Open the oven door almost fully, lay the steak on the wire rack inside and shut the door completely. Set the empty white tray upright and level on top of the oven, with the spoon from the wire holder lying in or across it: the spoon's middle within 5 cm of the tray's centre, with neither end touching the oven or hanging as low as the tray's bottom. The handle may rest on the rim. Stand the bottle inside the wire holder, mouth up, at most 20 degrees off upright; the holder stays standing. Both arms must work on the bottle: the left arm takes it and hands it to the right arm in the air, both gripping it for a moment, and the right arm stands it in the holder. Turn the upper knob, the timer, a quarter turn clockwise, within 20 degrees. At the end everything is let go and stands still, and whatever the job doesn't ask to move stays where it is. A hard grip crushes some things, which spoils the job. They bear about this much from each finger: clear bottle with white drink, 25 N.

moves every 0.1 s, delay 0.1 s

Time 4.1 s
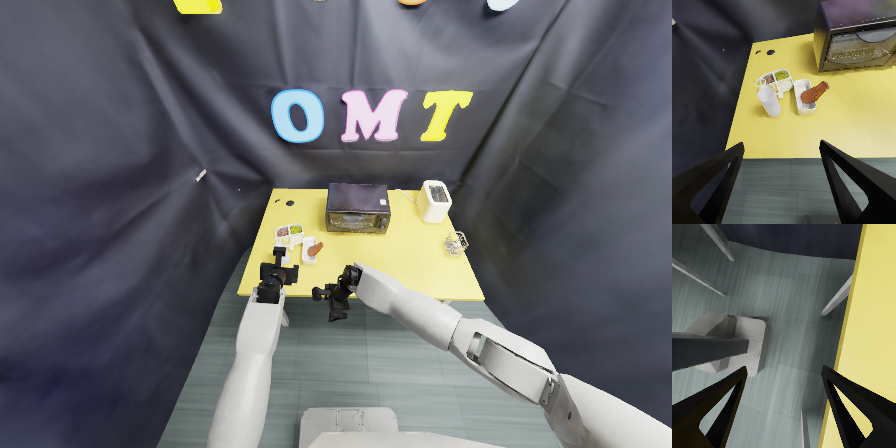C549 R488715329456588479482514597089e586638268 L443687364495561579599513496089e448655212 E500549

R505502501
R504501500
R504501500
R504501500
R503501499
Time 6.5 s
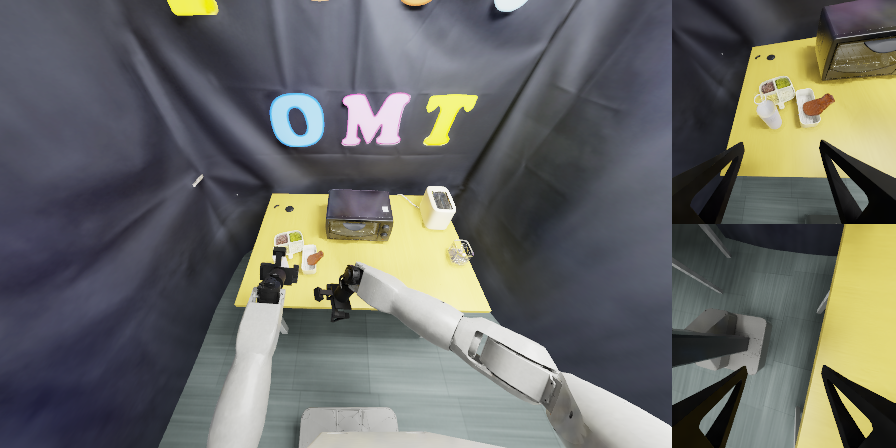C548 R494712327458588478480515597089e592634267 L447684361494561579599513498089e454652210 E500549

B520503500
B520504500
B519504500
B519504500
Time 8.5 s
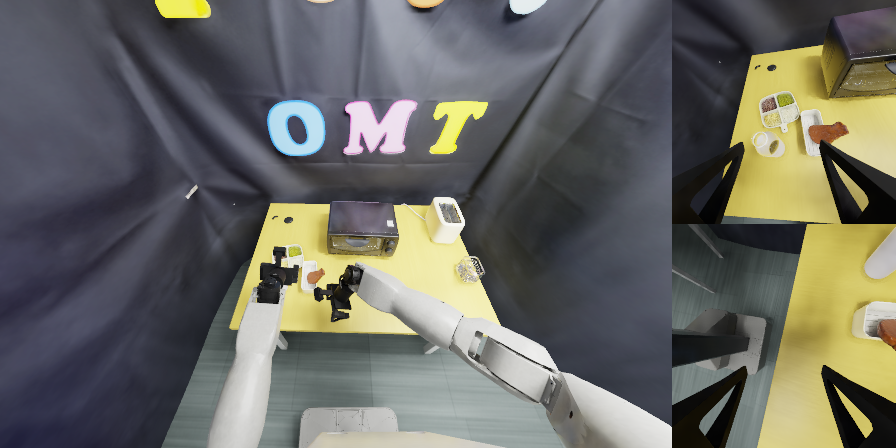C549 R492714326457588479482515597089e590636264 L446686360495561579599513496089e451653209 E500549

B520503500
B520503500
B519503500
B519503500
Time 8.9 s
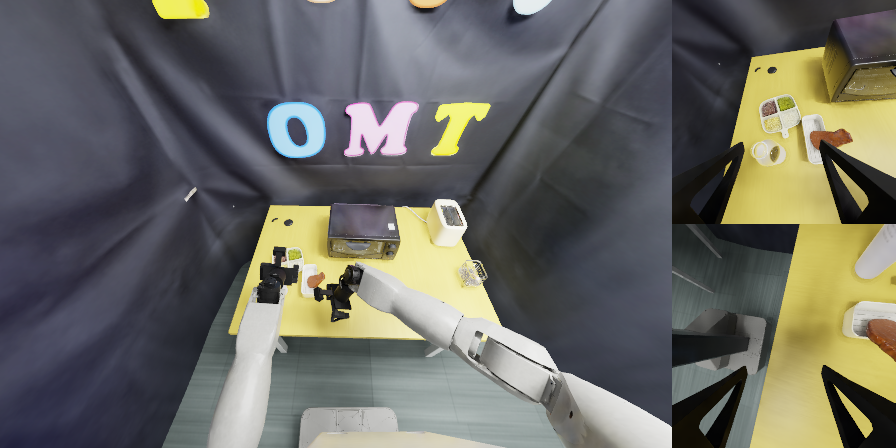C548 R490713327457588479481515597089e588635266 L443685361494561579599513497089e449653209 E500549

B519503500
B520503500
B520503500
B520503500
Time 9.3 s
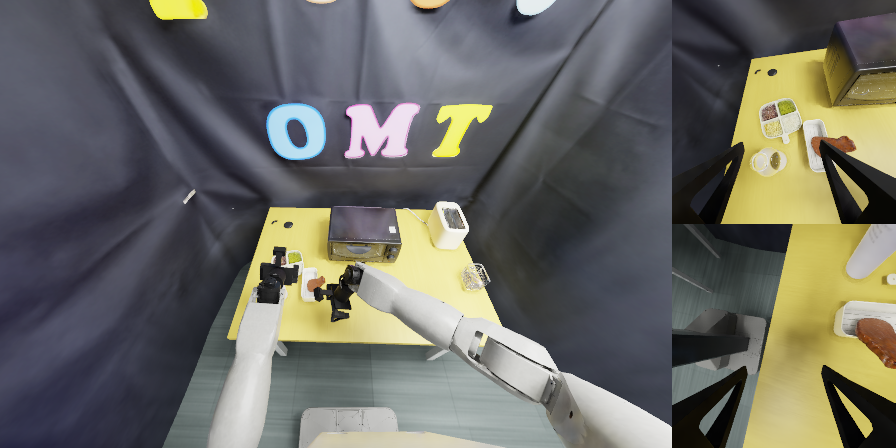C548 R490711330457588479481515597089e588633269 L444683364494561579599513497089e450651212 E500549

B520503500
B520503500
B519503500
B519503500
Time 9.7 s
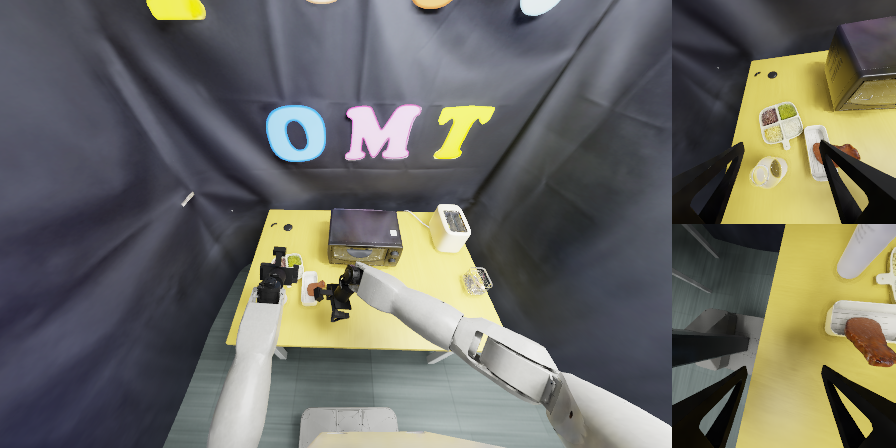C548 R491712327458588478481515597089e589634267 L444684361494561579599513497089e451652210 E500549

B519503500
B520503500
B520503500
B520504500
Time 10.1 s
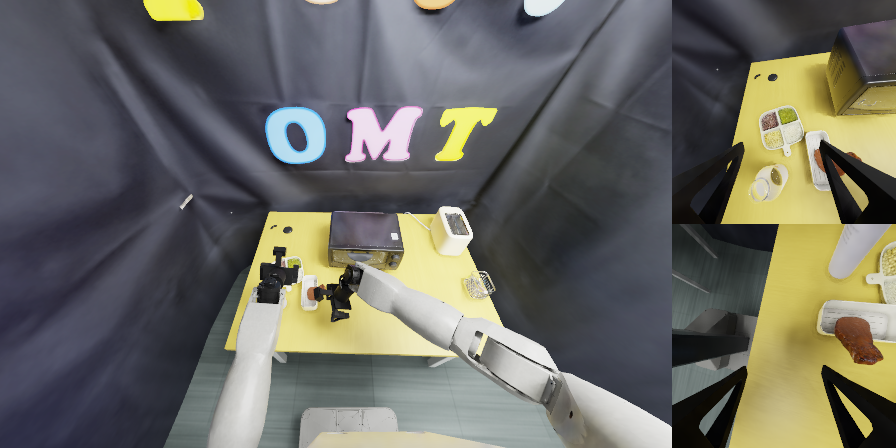C548 R490715325457588479482515597089e587637264 L443687359495561579599513496089e448654208 E500549

B520504500
B520504500
B520503500
B519503500
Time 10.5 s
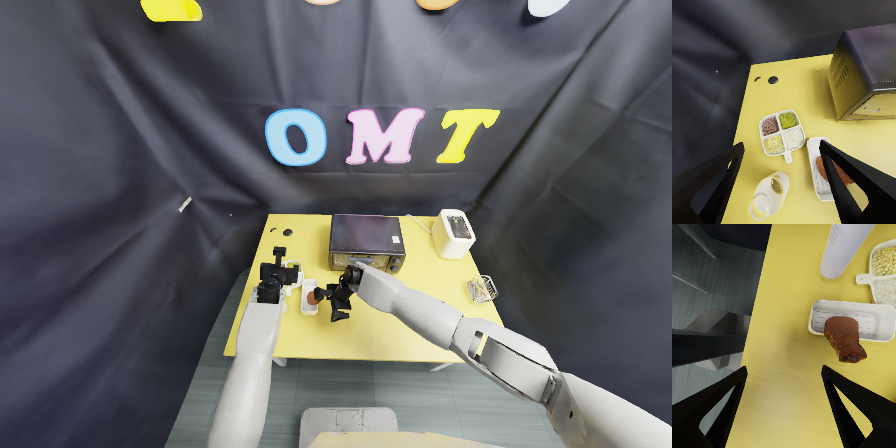C549 R491715323457588479482515597089e588637261 L445687357495561579599513496089e449654206 E500549

B519503500
B519503500
B520503500
B520503500
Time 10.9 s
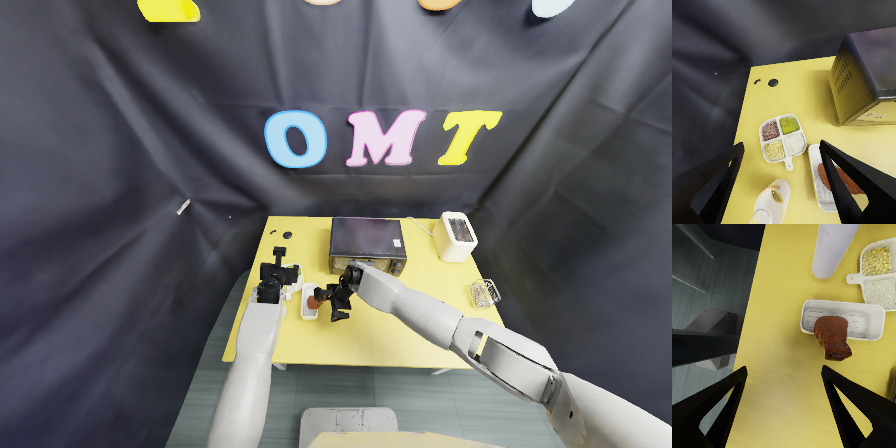C549 R492713329457588479481515597089e590635268 L445685363494561579599513497089e451652211 E500549

B520503500
B520503500
B519503500
B519503500
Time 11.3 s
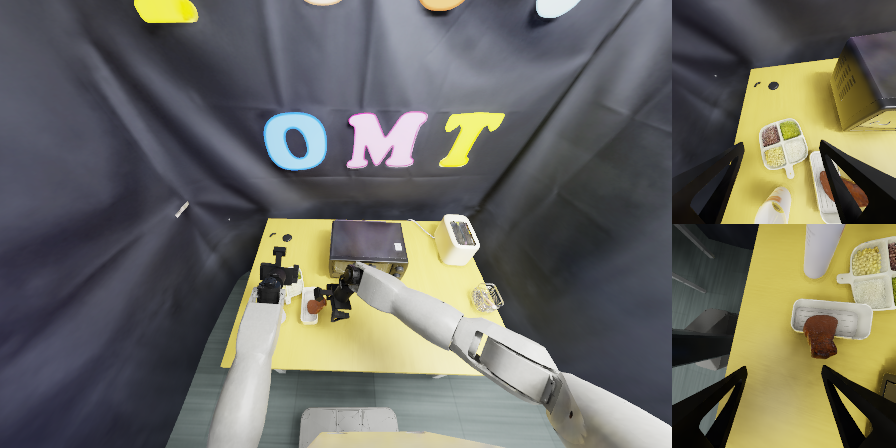C548 R499709329458588478479515597089e599631270 L452681362493561579599513499089e461649211 E500549

B519503500
B520503500
B520503500
B520504500
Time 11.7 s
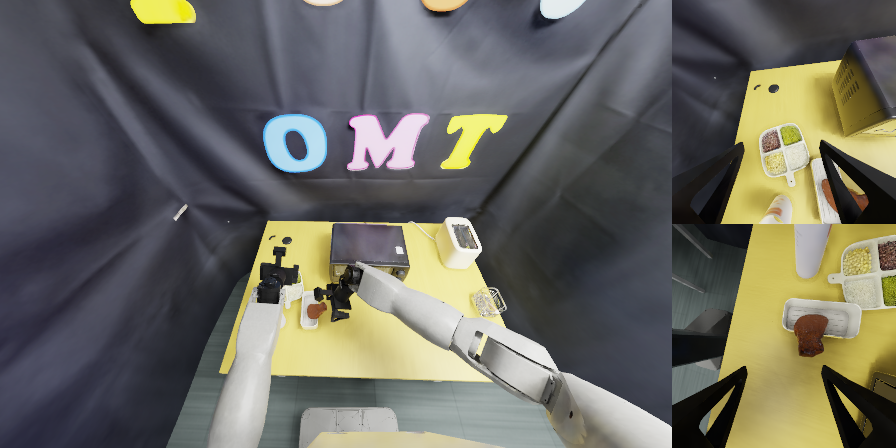C548 R492715329457588479482515597089e589637268 L445686363495561579599513496089e450654212 E500549

B520504500
B520504500
B520503500
B520503500
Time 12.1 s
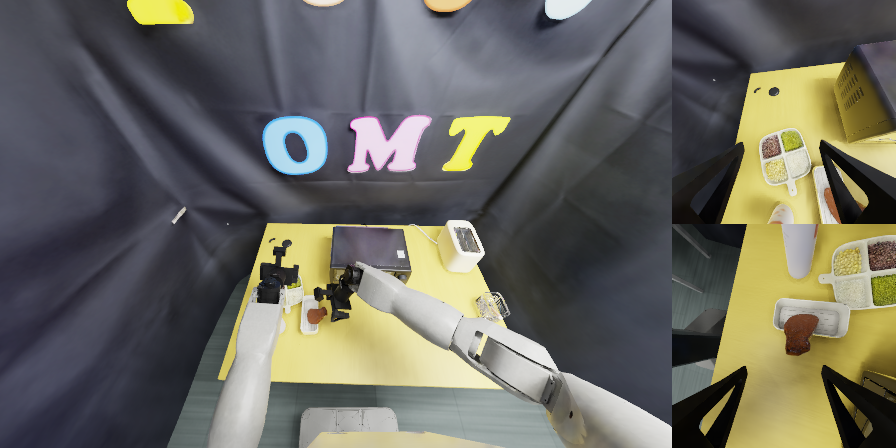C548 R493716323458588478480515597089e592639263 L447688357494561579599513497089e453656205 E500549

B519503500
B514503500
B509502500
B505502500
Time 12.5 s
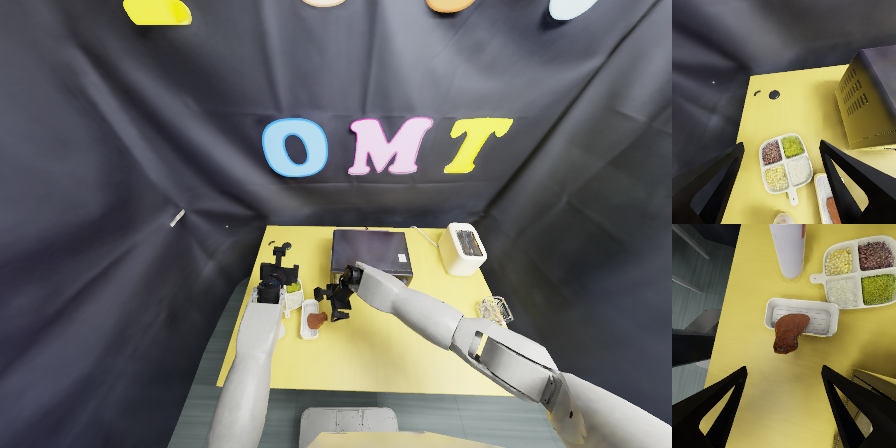C548 R492714328457588479481515597089e590636268 L445686362494561579599513497089e451653211 E500549

hold
hold
hold
hold
R497505498500500500481 L501500498499504502500
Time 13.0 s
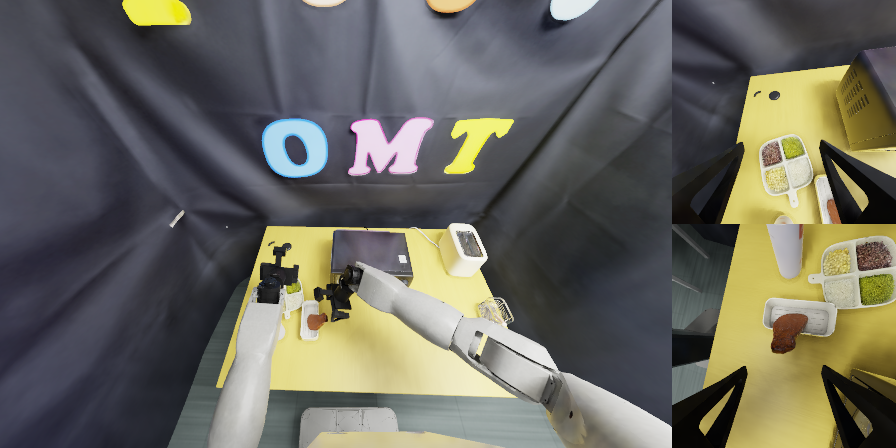C548 R493711331458588478480515597089e591634271 L446683364494561579599513498089e452651213 E500549

R494510497500499499481 L503500495498507504500
R489520495500499499491 L503499492496512507500
R481525491 L502500489494516509500
R479526490 L501500488494518511500
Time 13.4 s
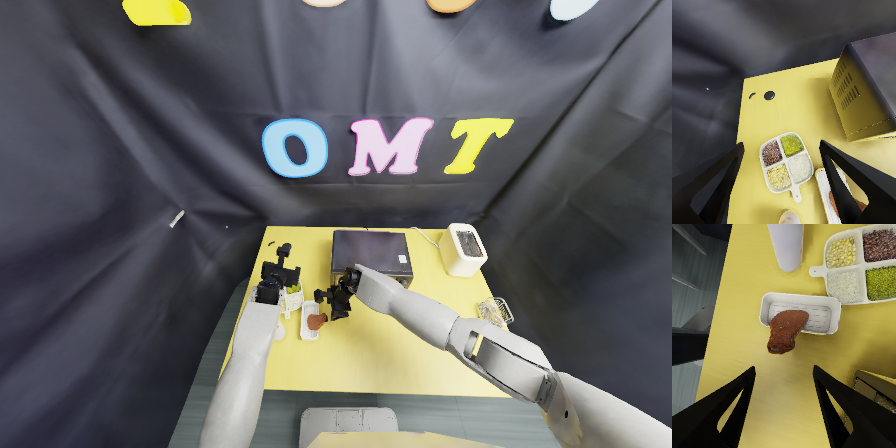C548 R493717331459589479480514597069e589634271 L450683363500564577597518484089e445650212 E500549

R481525490 L497500488495517512500
R487521490 L499499489495517511500
R490515493 L501499489494517510500
R493507497500500500460 L500496491495517511500
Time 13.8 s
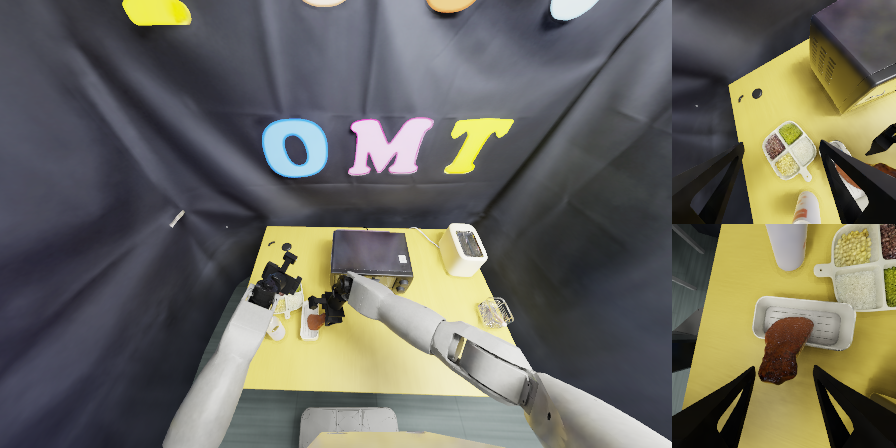C548 R487726328459589478480515597069e581636270 L453685356512572568585528456089e424644213 E500549

R495502498500499500460 L498495492496517511500
R497500498500499500460 L499496491495517511500
R497500499500500500460 L499497492495517511500
R497500498500500500460 L500496493496517511500e468480517
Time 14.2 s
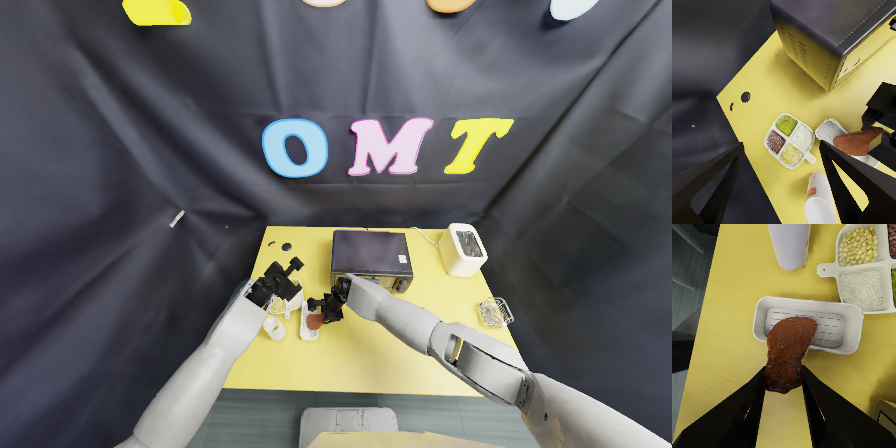C548 R487727328459589478480515597040e580636270 L455685352517578560569534436089e410638217 E500549

R497500498500500500460 L499494494496517510500e472480517
R499490499 L501495493496517510500
R503481499 L503496492495517510500
R505469499 L500495494496515509500
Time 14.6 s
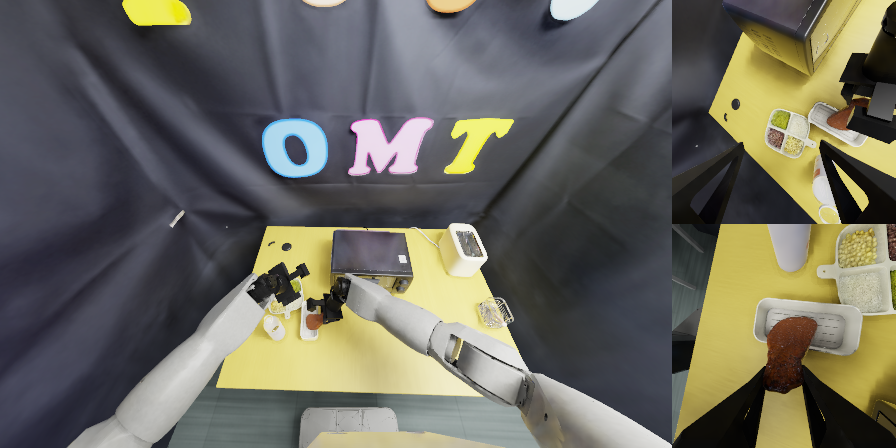C548 R486725327459589478479514597040e581636269 L458685347519585548546535419089e399630224 E500549

R512466500 L499493497497514508500
R513469502 L499495498498511507500
R516469504501503501490 L501496496498513507500
R518467502502505503490 L503497493497516508500
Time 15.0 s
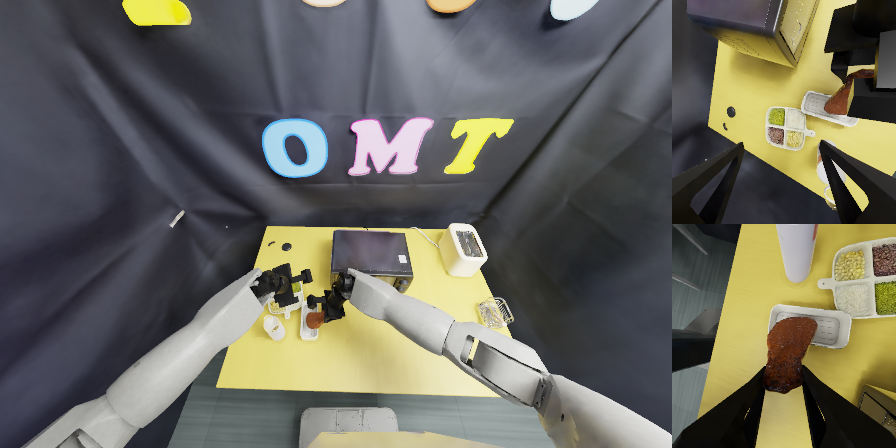C548 R488714326459589478479514597040e589635269 L459684344518590540526534410089e392624231 E500549

R515479500501503502490 L501497496498510506500e496493510
R522492498502507503490 L499495500499510506500e497495510
R528497495503512505490 L503499495497514507500
R535498489504515507490 L508505488495518509500
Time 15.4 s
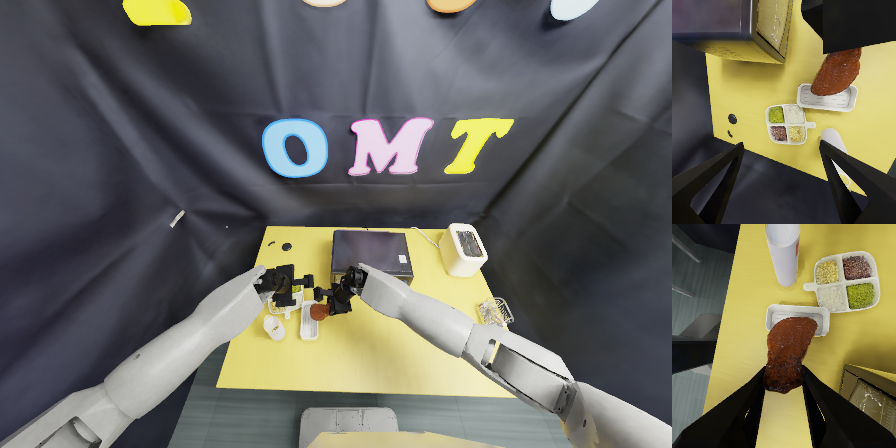C548 R493704329453587486487508599040e599635265 L460685341516593533506532405089e390620235 E500549

R543505490505516506490 L503502494498517509500
R542508489505516507490 L502501497500517509500
R526507488502510504490 L500500499500510506500
R524504488503510505490 L501502496500511505500
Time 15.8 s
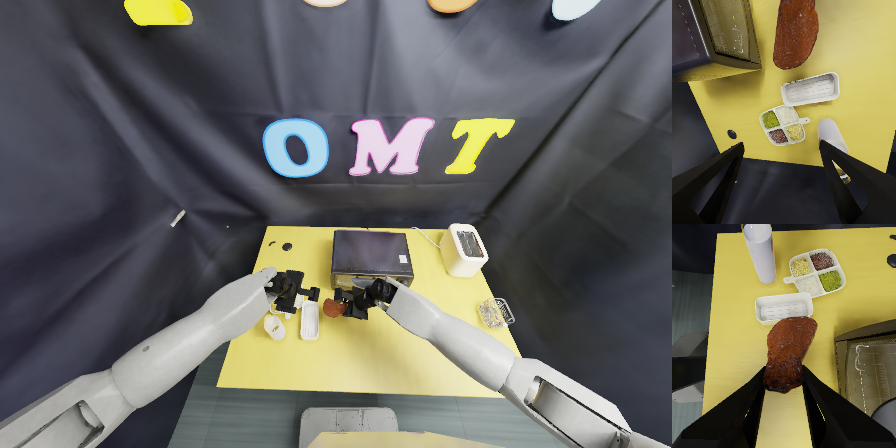C548 R508705327444583505508500600040e612637249 L464687337512596525480527406089e388617240 E500549

R524500493505512508490 L503506494500515507500
R521497497504510507490 L501505495500510506500
R530506491503511504490 L502505496500510505500
R530506490504513506490 L503508495500514507500
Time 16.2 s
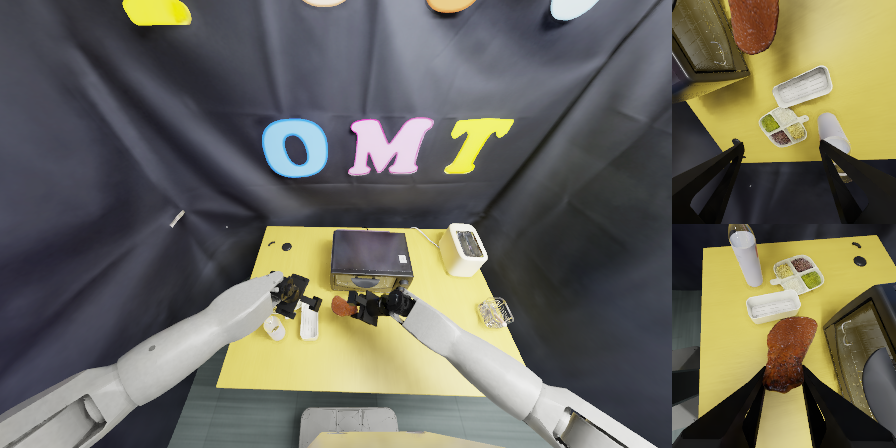C548 R518705327439577520525495597040e619638234 L465689334508597523462525411089e388616243 E500549

R521501492503509506490 L503506496500510505500
R525505489502510505490 L503507496501510505500
R529502493505514507490 L504511494502515507500
R536498497508517509490 L506515491502518509500
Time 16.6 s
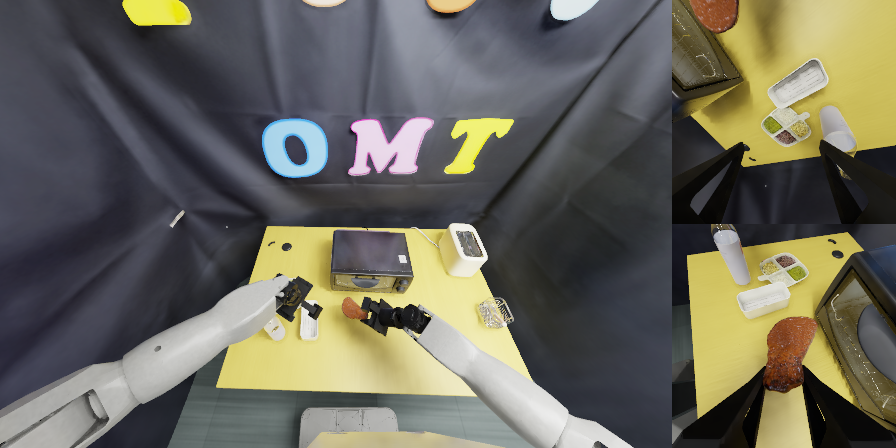C548 R527703327436568537542490590040e623637221 L466693332503597524443521420089e388616245 E500549

R538505487505516508490 L507517491502518508500
R536507484505516508490 L507517492503518507500
R535506487505516509490 L506518494504518507500
R534502490506516509490 L506519494504518507500
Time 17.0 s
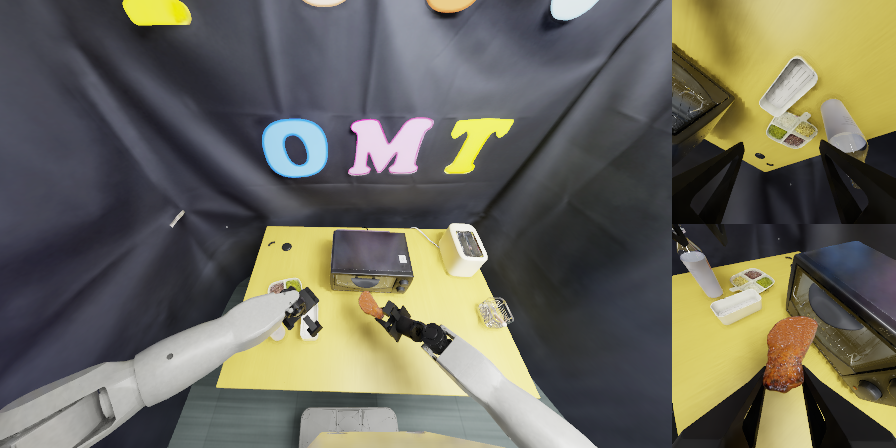C548 R542705324440556557564489576040e625636205 L468701327498596527423516438089e389616246 E500549

R535503491506516509490 L507521493504519507500
R534502492506516509490 L507520493505519506500
R533503492506517509490 L506521493505518506500
R532502492506516508490 L505520493504517507500
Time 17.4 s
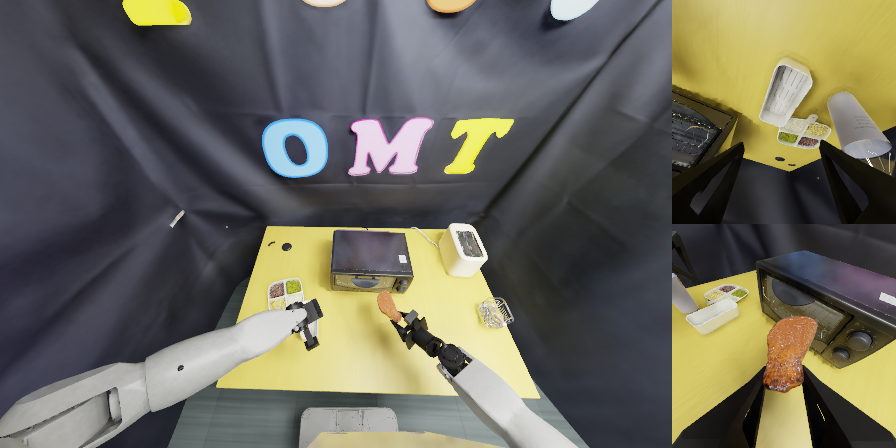C548 R555705324448544573579491561040e624634194 L470709324497594533409511459089e390617246 E500549

R519502493503510505490 L505512497502511504500
R515503493503508505490 L506509499502509503500
R517500497504509506490 L504509500503510503500
R521498500504510505490 L504511497503510504500
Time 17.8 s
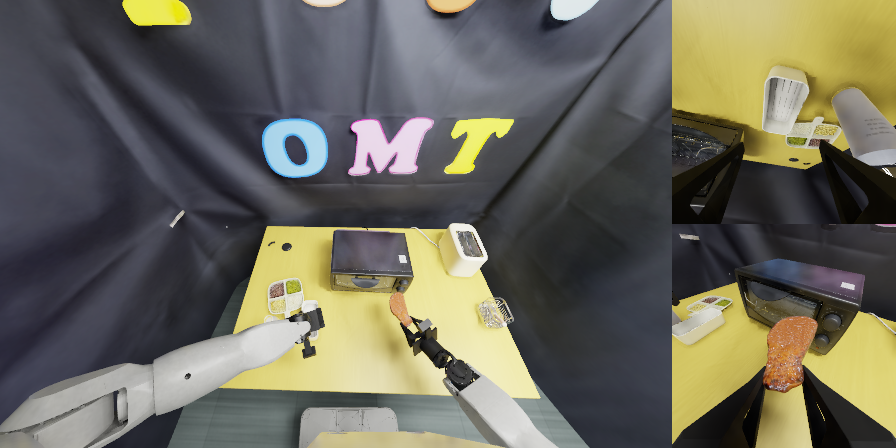C548 R565706321458535584589495546040e621634186 L471715322496592538403505478089e391618247 E500549

R516500498503507503490 L504509496501508503500
R512499498503506503490 L504508497501507502500
R510499499502505503490 L504505499501505501500
R509500498502504503490 L502504500501504501500
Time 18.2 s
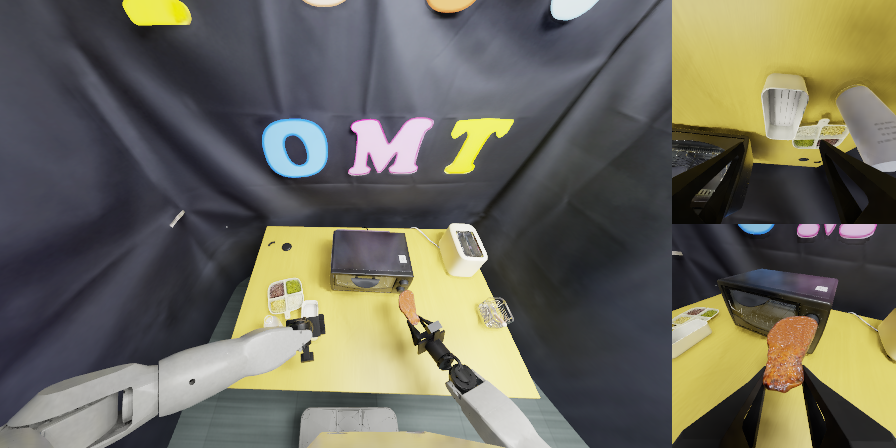C548 R570705321464530589592497538040e619634184 L472719320497592540401502487089e392618247 E500549

R509499499502504502490 L503505499501505501500
R509498500502505502490 L503505499501505502500
R508498500502504502490 L502505499501504502500
R507499500501503502490 L503503499501503501500
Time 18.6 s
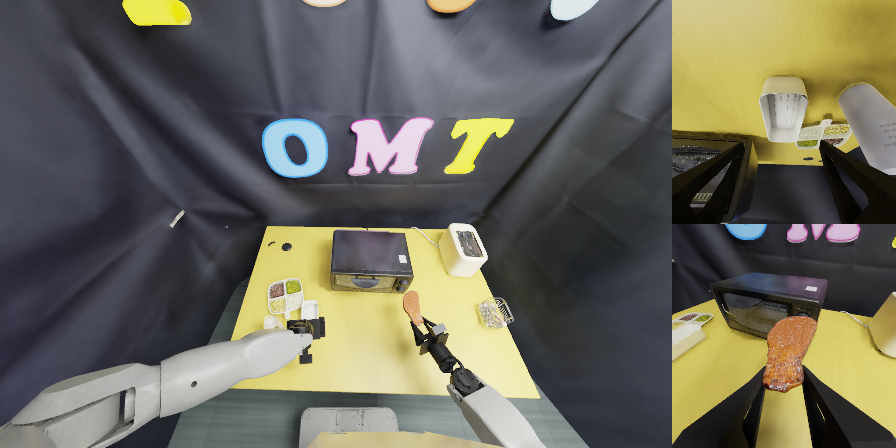C548 R573705321468527591594499533040e617634182 L473721319497591541400500493089e392618247 E500549

R505499500 L502501500
R503498501
R501498501
R501498501
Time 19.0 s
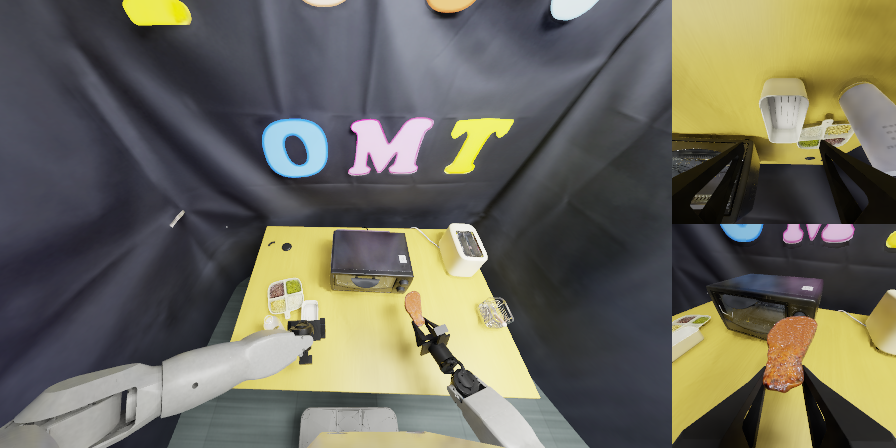C548 R574705321469527591595499532040e617634182 L473721319497591541400500494089e393619247 E500549

R502498501
hold
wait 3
L499507504
L499513508
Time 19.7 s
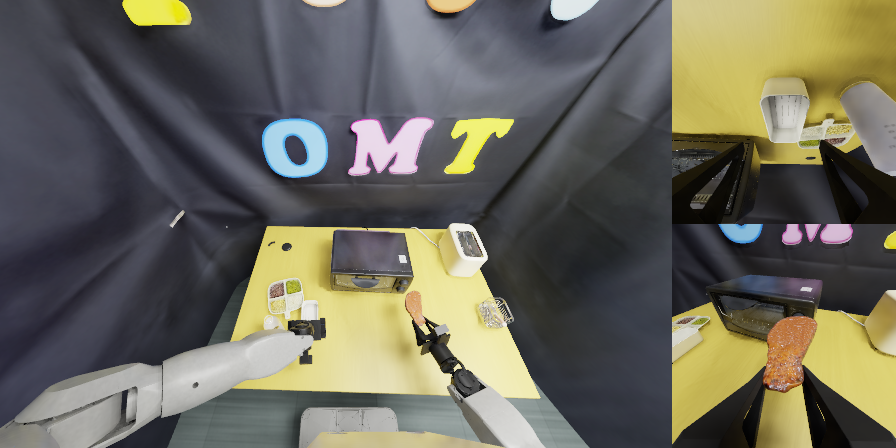C548 R575705321469526591595500532040e617634182 L473722320498591542400500494089e394619248 E500549

L497523514
L498528518
L498520513
L500519511
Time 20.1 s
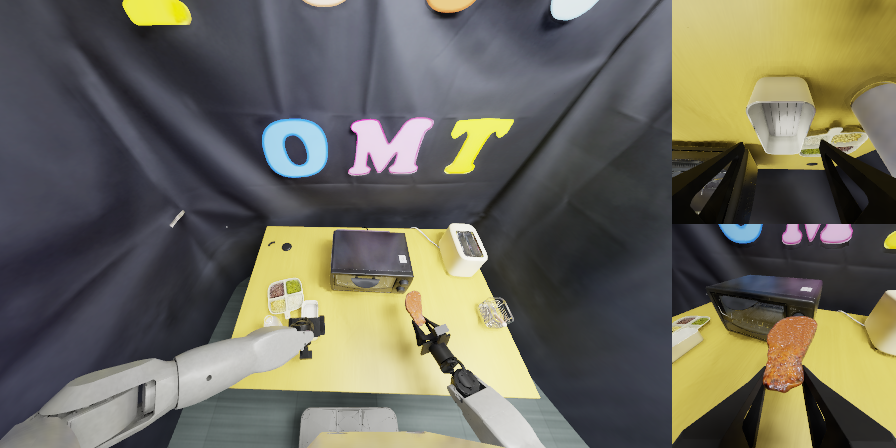C548 R575705321469526591595500532040e617634182 L471731326497591541400499494089e398622250 E500549

L501524512500499499500
L499524512
L501518509
L502509504500500500460
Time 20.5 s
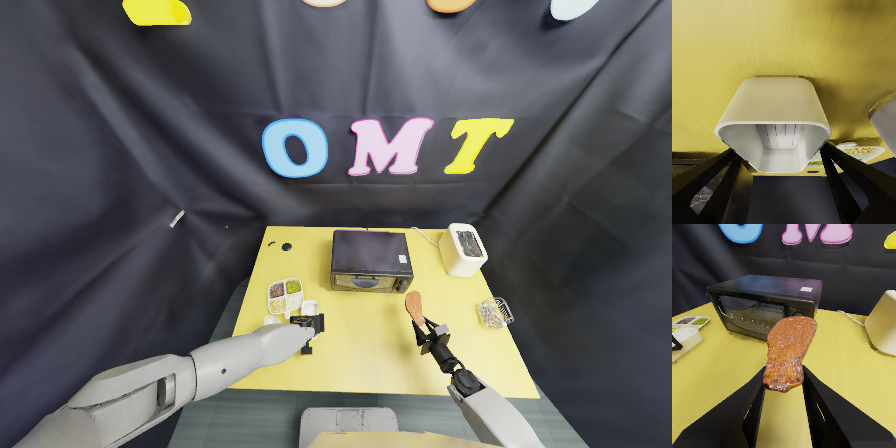C548 R575705321469526591595500532040e617634182 L471739330497591541400500493089e403625252 E500549

L501503501500500500460
L500499500500500500460
L499499500500500500460
L499499500500499500460
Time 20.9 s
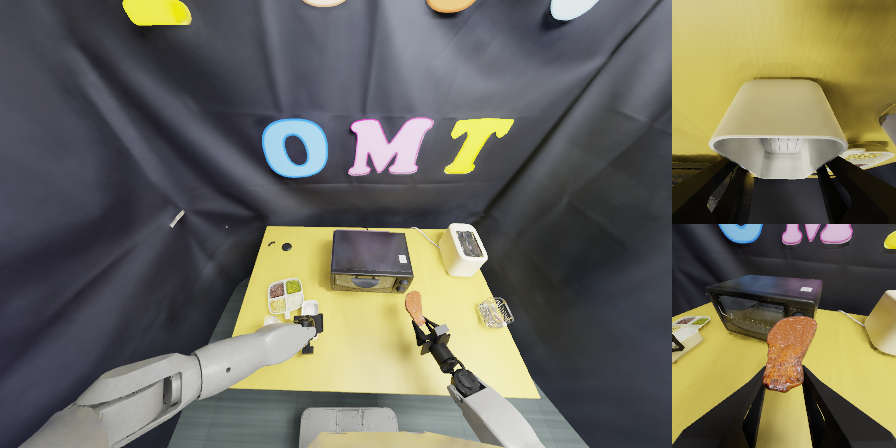C548 R575705321469526591595500532040e617634182 L472740330498591541400500494071e404626252 E500549

L499499501500499500460
L499490501
L499480500
L504462499501501500490
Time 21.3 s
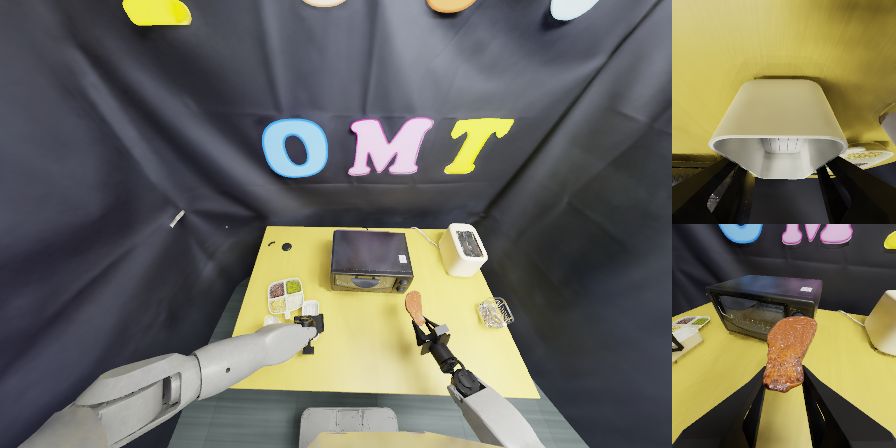C548 R575705321469526591595500532040e617634182 L473739329498591541400501494071e403625252 E500549

L505451499
L514444496501502500490
L521444493501503500490
L525444491501504499490
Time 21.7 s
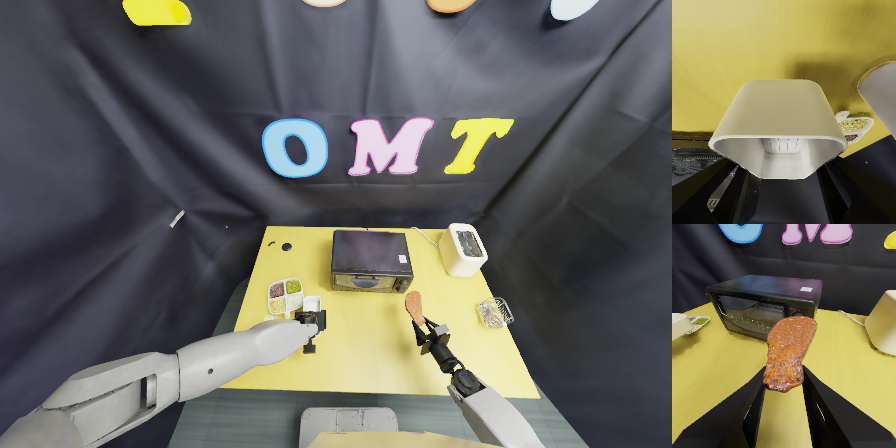C548 R575705321469526591595500532040e617634182 L478718327498591542400499497071e396620252 E500549

L525445490500504499490
L523444491500504500490
L523444493501503500490
L525443492501504499490e499497503
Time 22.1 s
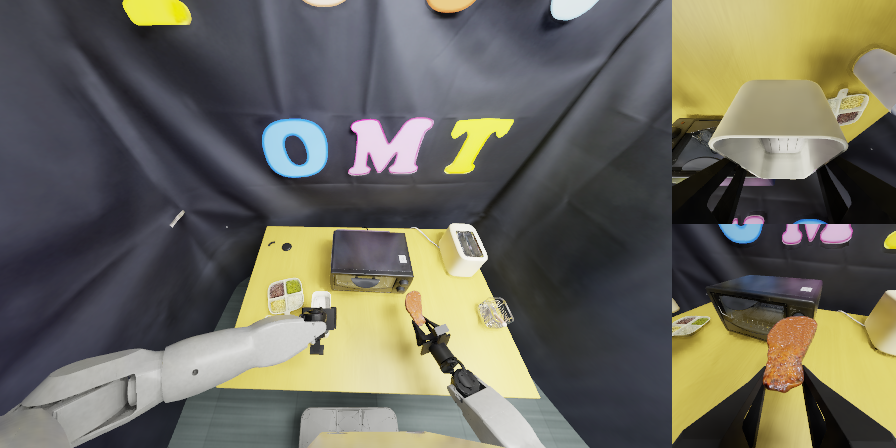C548 R575705321469526591595500532040e617634182 L488696322500591542400499502071e394616254 E500549

L525444491501504499490e501498504
L514467493
L506491495
hold
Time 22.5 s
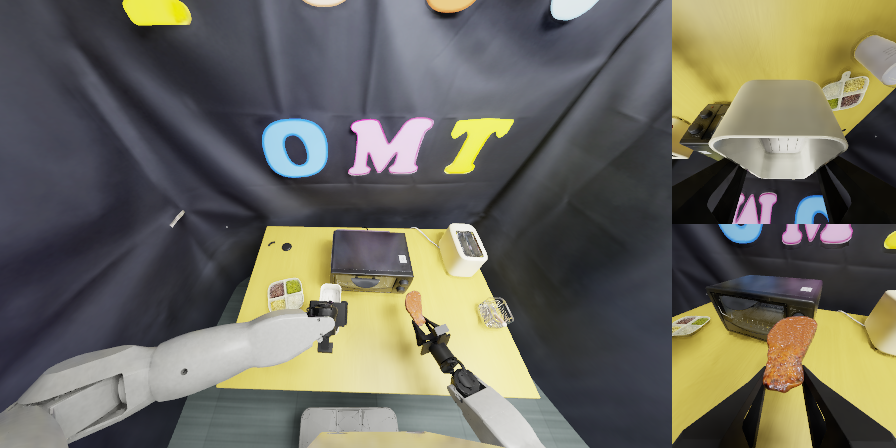C548 R575705321469526591595500532040e617634182 L494681321503590543400501506071e394615255 E500549

hold
hold
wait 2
L507500510
L513500520
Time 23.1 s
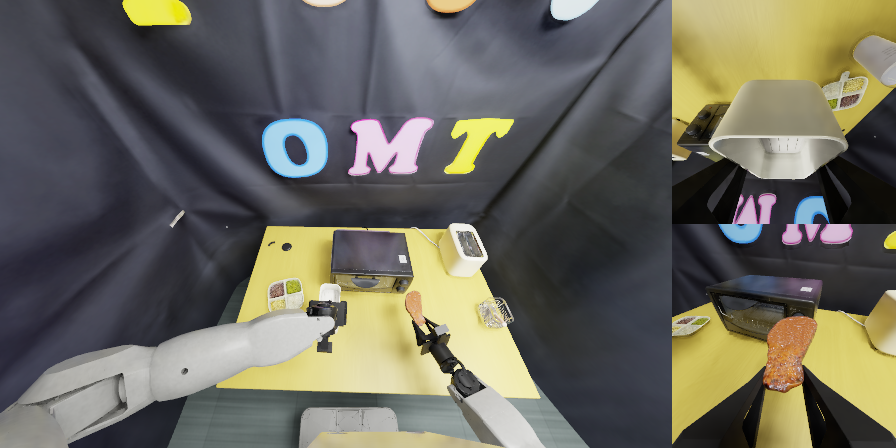C548 R575705321469526591595500532040e617634182 L494682321502591542400500506071e395616257 E500549

L520500529500501500490
L523496535
L524495537501501499490
L518496526
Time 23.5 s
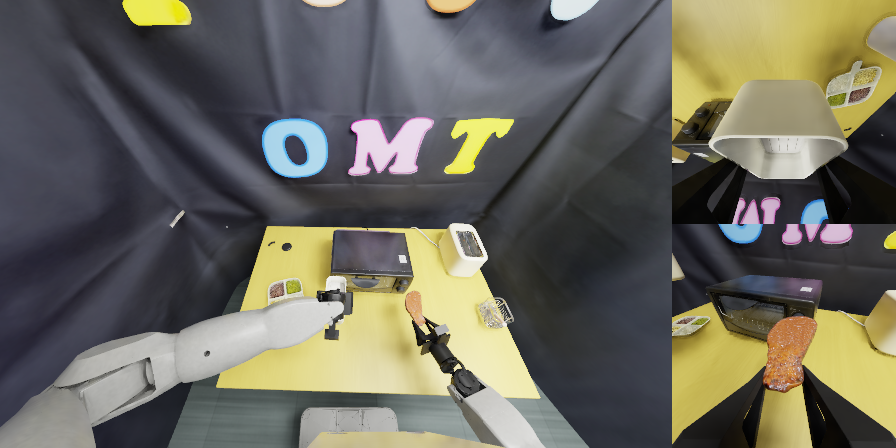C548 R575705321469526591595500532040e617634182 L501683333502591542400499507071e402618263 E500549

L518498525
L520499528500501499490
L522499534
L519494527
